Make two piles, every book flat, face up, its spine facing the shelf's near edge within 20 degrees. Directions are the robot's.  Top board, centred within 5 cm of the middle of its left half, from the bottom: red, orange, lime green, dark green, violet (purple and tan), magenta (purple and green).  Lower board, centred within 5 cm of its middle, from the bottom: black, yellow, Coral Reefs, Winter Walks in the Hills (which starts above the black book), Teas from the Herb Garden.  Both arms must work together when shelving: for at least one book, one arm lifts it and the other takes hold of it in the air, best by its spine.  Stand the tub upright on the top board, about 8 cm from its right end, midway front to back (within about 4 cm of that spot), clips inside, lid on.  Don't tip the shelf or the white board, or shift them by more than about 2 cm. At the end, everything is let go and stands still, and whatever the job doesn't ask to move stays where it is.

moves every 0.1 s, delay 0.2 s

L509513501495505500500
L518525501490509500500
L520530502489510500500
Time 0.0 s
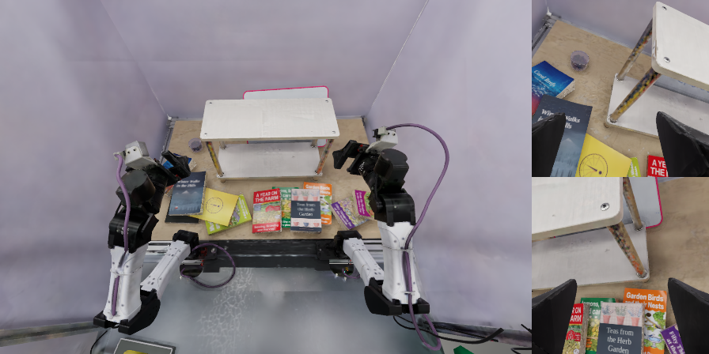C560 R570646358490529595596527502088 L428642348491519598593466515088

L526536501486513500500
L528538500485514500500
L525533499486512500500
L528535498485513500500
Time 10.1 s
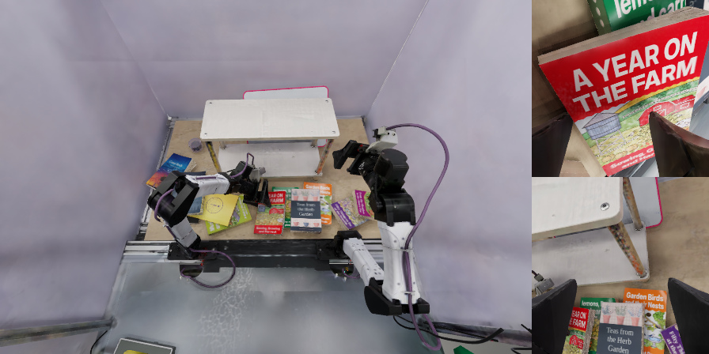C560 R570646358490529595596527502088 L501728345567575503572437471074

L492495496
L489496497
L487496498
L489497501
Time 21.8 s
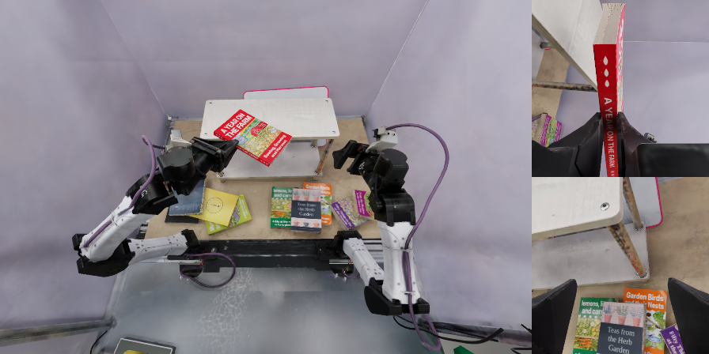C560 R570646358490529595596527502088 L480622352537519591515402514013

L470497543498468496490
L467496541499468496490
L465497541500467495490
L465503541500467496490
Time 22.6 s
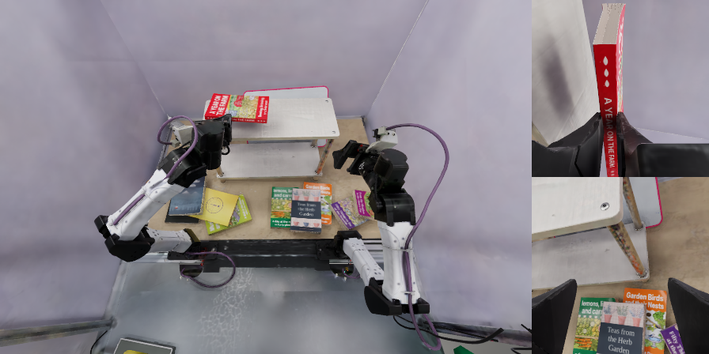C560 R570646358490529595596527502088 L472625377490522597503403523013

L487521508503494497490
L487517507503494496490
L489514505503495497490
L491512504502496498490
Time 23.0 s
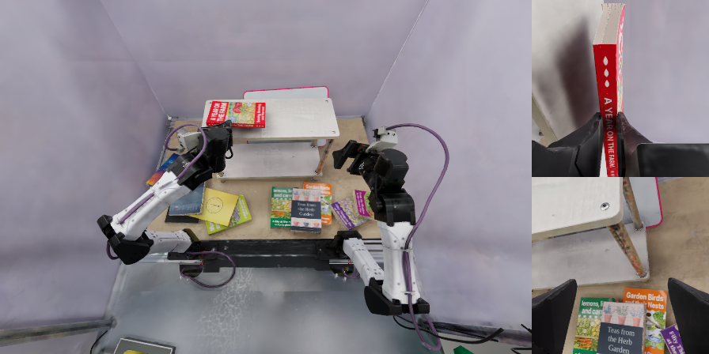C560 R570646358490529595596527502088 L470634380486523596504403524013

L491512504502496498490
L490513504501496499490
L490513504501497499490
L490513503501497499490
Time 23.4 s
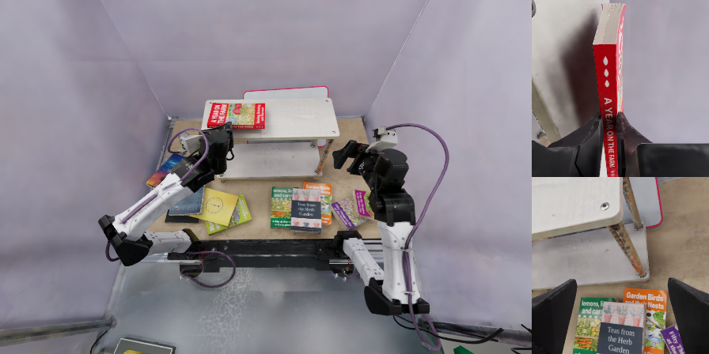C560 R570646358490529595596527502088 L470638381485522596502403522013

L490513503
L491511502
L491509501
L491509501
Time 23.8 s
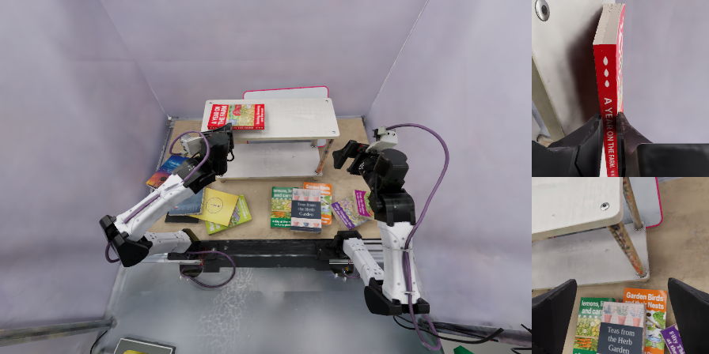C560 R570646358490529595596527502088 L470640382485521597500402521013

L491508500
L491508500499497501490
L491508500499497501490
L491508500499497501490
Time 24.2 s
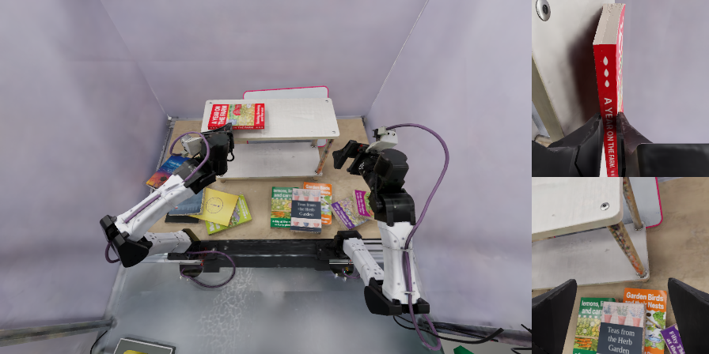C560 R570646358490529595596527502088 L470640382485521597499402521013

L491508500499497501490
L492508500498498502490
L495508500498498502490
L497507501498499502490
L499507500498499502490
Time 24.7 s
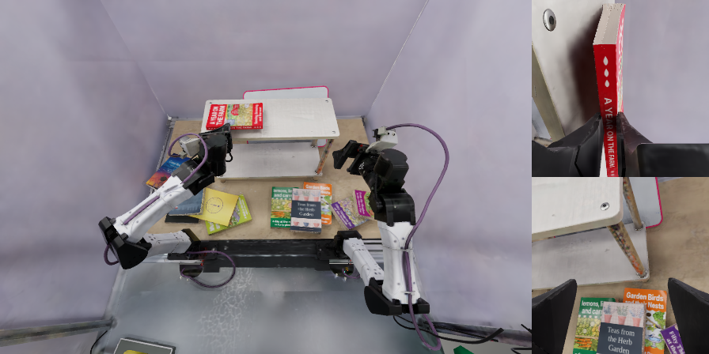C560 R570646358490529595596527502088 L468640382484520597498402520013

L499507500498499502490
L499507500498499502490
L499507500498499502490
L499506500498499502490
L499506500498499502490
L499506500
L499506500
L499506500
L499506500
L499505500
L500505500
L500505500
L500505500
L500504500
L501504500
L501504500
L501503500
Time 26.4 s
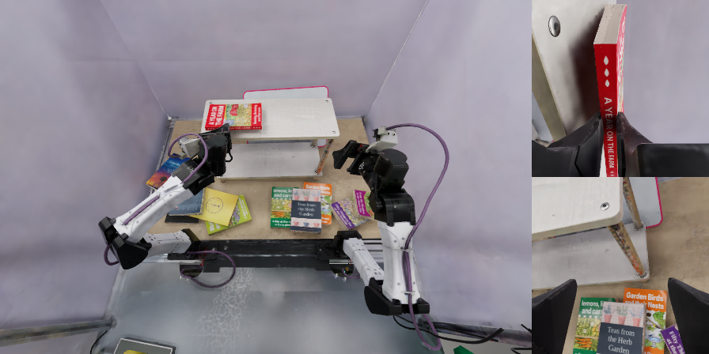C560 R570646358490529595596527502088 L467641382482520596499402520013

L501502500
hold
L501502501495502503508
L502503503490503505500
L502504503485504508514
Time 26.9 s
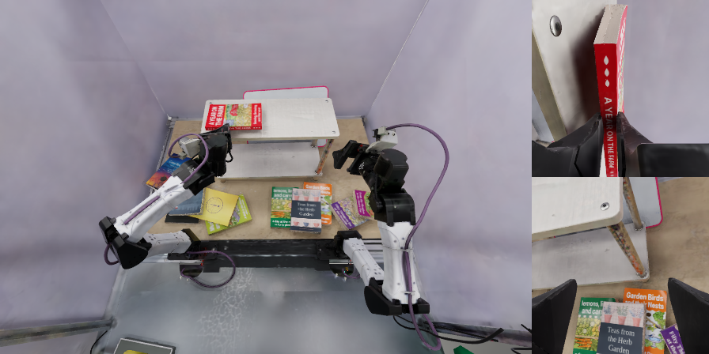C560 R570646358490529595596527502088 L467641382482520596499402520013

L502503504483505509507
L503503502482507508515
L506495500484508506508
L506495490489508503508
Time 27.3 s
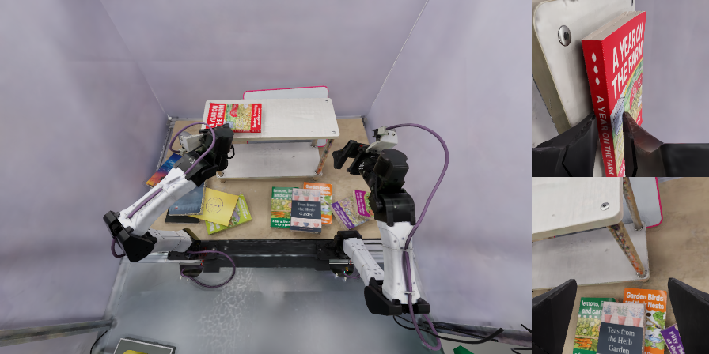C560 R570646358490529595596527502088 L466644384478534591508407536024

L506498480492507501500
L506497471499507499500
L505493465502506499500
L506488463511506500500
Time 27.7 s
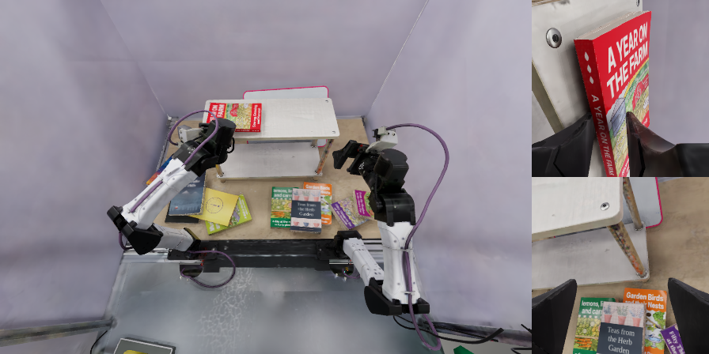C560 R570646358490529595596527502088 L466643384477540589510410543030

L505483466518505500500
L495485473519506499500
L486474481520506494500
L474472488515507490508
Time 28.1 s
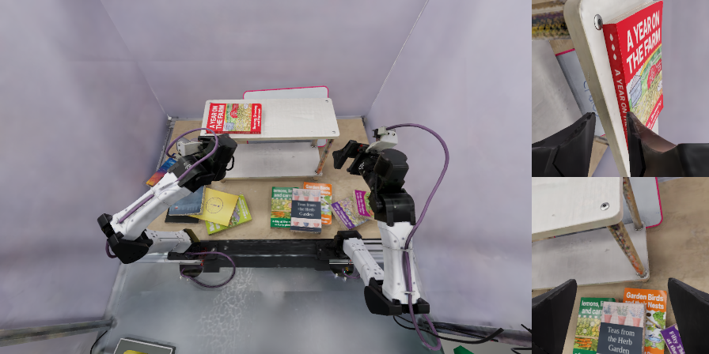C560 R570646358490529595596527502088 L466647372479535591518410539031

L470477492509509489508
L469487495503511490506
L487491498502513492500
L495497495501516493506
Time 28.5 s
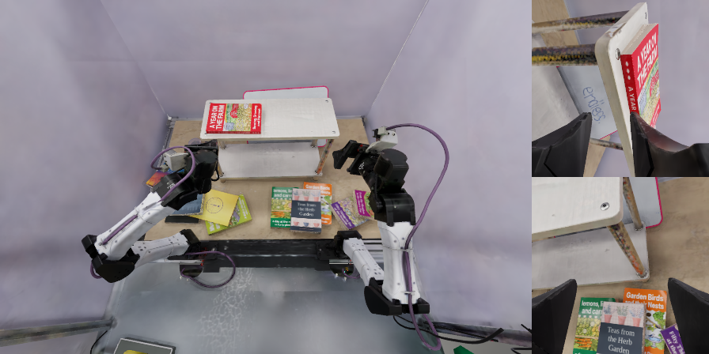C560 R570646358490529595596527502088 L454647367479529593517407532038

L496502492500518494506
L488508491498518495500
L493499492501516495500
L499497489502519495506
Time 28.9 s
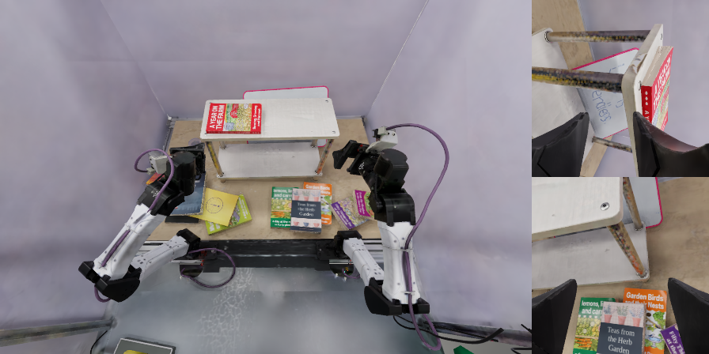C560 R570646358490529595596527502088 L442654366482537591513409540044

L502499488503521496506
L495506488501520497500
L492508485502519497506
L498505483504522498506
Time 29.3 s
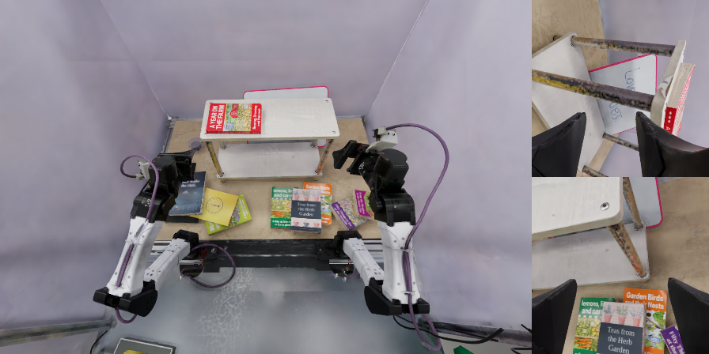C560 R570646358490529595596527502088 L434660362485544589510411545049

L502505484505524499505
L503505484507524500507
L503505485508524501506
L502505484509524502505
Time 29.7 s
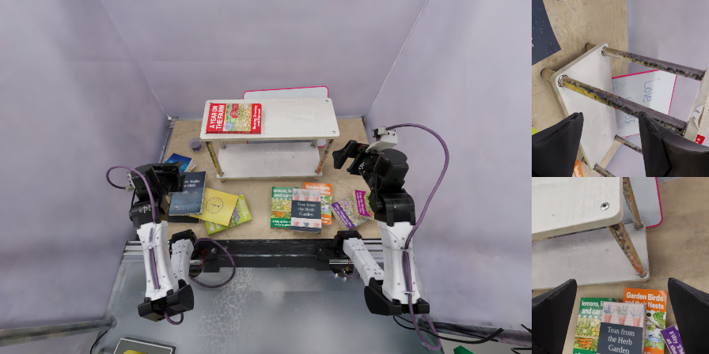C560 R570646358490529595596527502088 L423670356488553584504416554055

L509495490511523504500
L507497492513523505506
L504502492513522505506
L494510488512519505505
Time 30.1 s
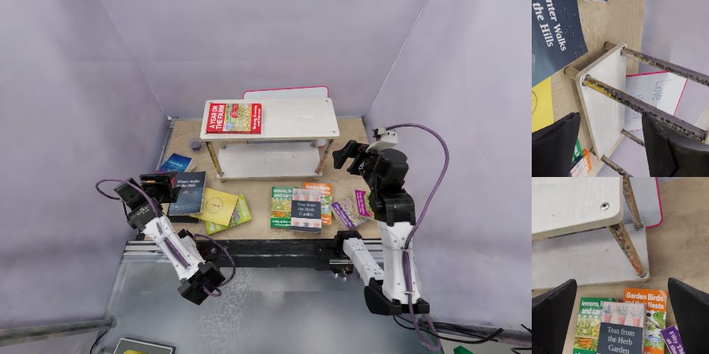C560 R570646358490529595596527502088 L417678350495557582501418557061

L495503493512516506500
L498503493514518507505
L497505492515517508505
L492508489516514508500
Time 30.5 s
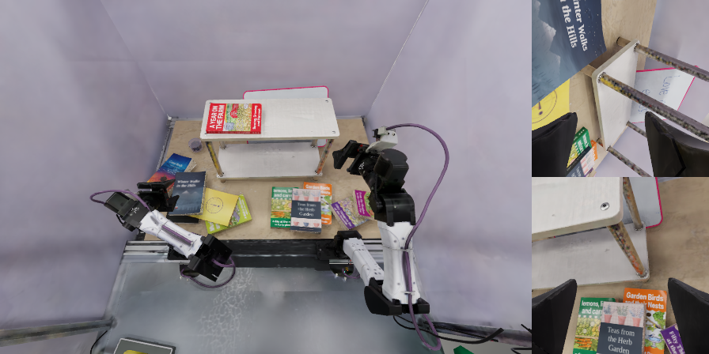C560 R570646358490529595596527502088 L413686345502558581498419558067

L488514487516512508500
L490515486517512509500
L490510489518511511500
L489511488519509512500
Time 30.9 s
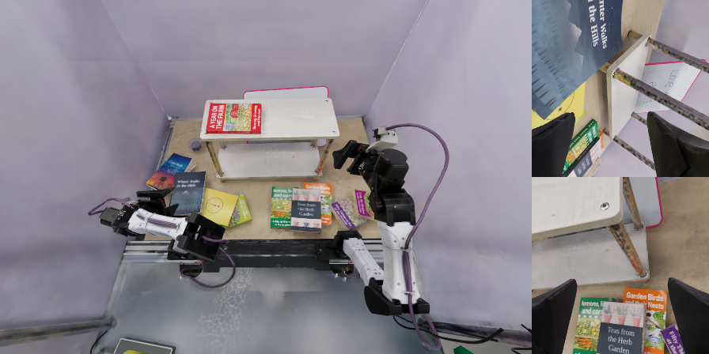C560 R570646358490529595596527502088 L410696338511557582495418558071

L488512487519507514500
L486513487518505514500
L486511488517503516500
L487509491516503517500
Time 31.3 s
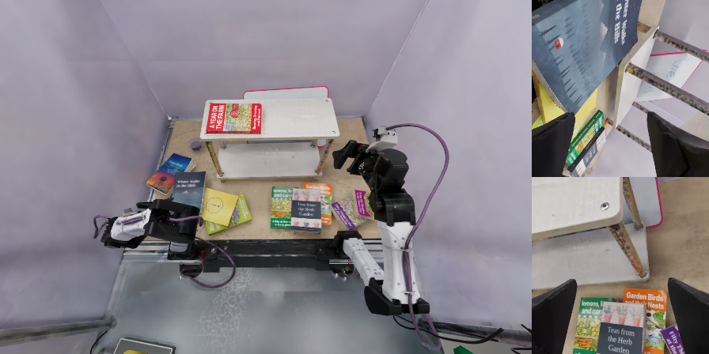C560 R570646358490529595596527502088 L409703332517551584492416553071

L488508492514502517500
L488507493511501515500
L488506494509500515500
L488505496508499514500
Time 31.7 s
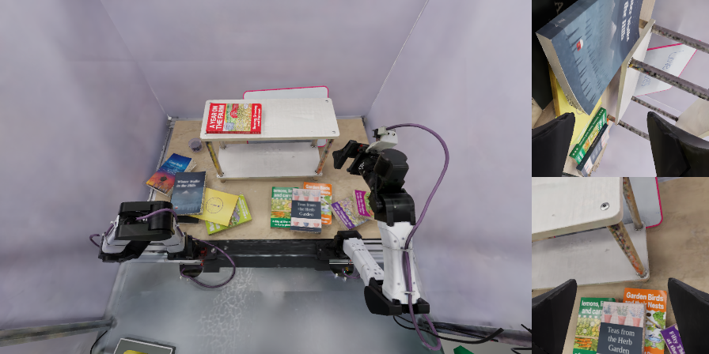C560 R570646358490529595596527502088 L408707328518543588493411545071

L488505497507498513500
L488505497507498511500
L488505497506498511500
L487505497506497510500
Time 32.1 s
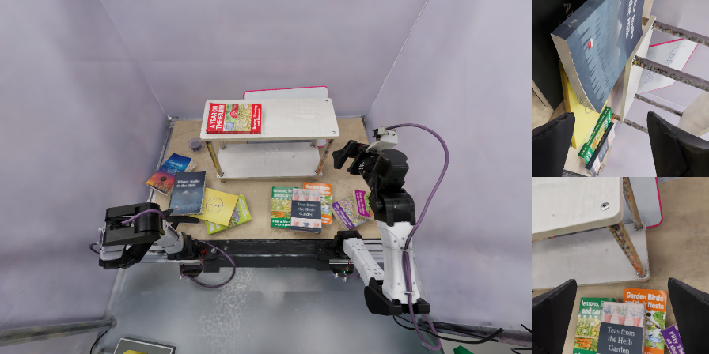C560 R570646358490529595596527502088 L408710325519540590496409541071

L487502500505497511500
L487501501504497511500
L487499503504497511500
L487499503504497511500
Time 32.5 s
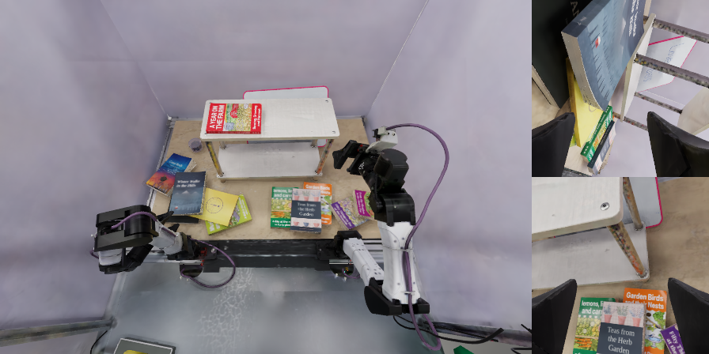C560 R570646358490529595596527502088 L408711324519538590496408540071

L487499503504496510500
L487499503504496510500
L487498503504496509500
L487498503503496508500
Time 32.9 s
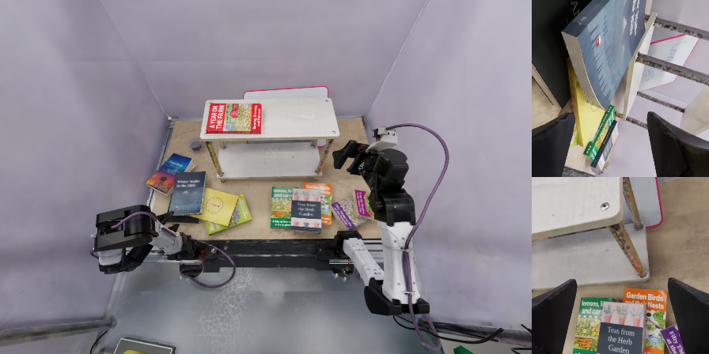C560 R570646358490529595596527502088 L408711324519538590498408539071

L489498503503496506500
L491499502502497505500
L493500501501498504500
L496500500
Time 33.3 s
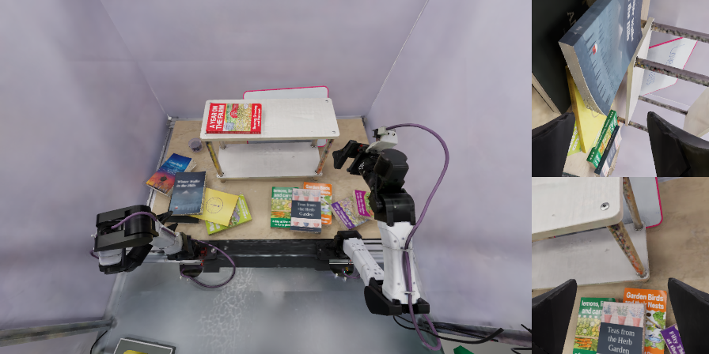C560 R570646358490529595596527502088 L406711324516536592501407537071

L497500499
hold
hold
hold
